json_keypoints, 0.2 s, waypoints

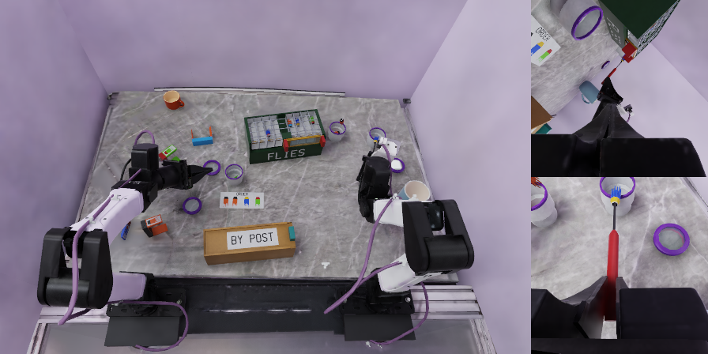R 387 -342 89, 87 -33 -36, -35 -94 1, 12. L 332 158 161, 59 -59 -55, 71 6 70, 0. Camera -164 16 965, 51 -3 -86, -1 -100 2
{"right": {"points": [282.5, -302.5, 132.1, 392.9, -327.5, 89.2, 381.8, -357.1, 89.5]}, "left": {"points": [261.6, 229.9, 226.5, 339.3, 159.1, 167.8, 325.1, 157.9, 153.8]}}

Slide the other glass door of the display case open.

{"right": {"points": [283.7, -302.4, 133.3, 392.6, -332.9, 91.9, 385.5, -351.7, 92.0]}, "left": {"points": [261.7, 230.1, 226.6, 339.4, 159.2, 167.9, 325.2, 158.1, 153.9]}}
